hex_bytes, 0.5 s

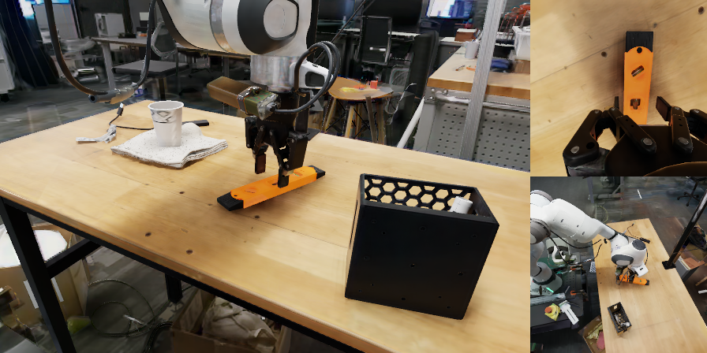R 19 294 583, -3 100 -1, -63 -1 78, 64. Camera 327, 1 45 89, 100 -3 0

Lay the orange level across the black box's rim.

8077FF8328117FA801BAA
